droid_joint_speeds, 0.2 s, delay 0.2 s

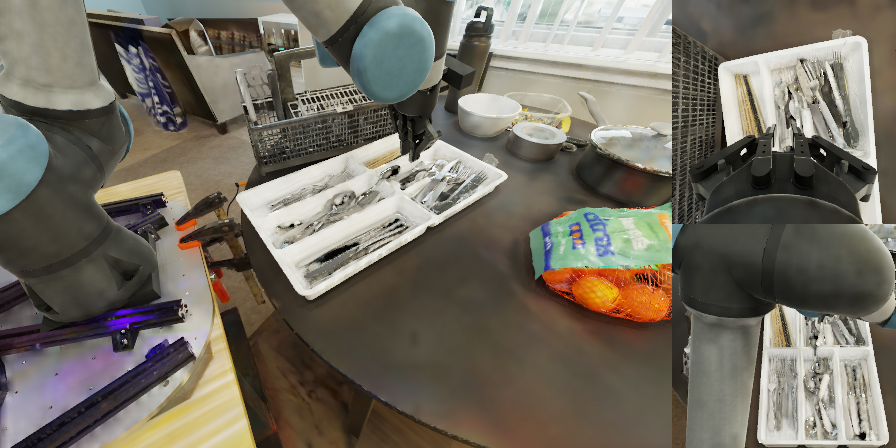R joints -200 -69 115 -145 -79 -16, 588 -17 89, 21 13 -97, -3 -99 -14, 23. Camera 206 -394 382, 33 63 -70, 87 -49 -3

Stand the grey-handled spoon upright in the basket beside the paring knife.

[-0.01, 0.00, 0.00, -0.01, 0.03, 0.01, 0.73]
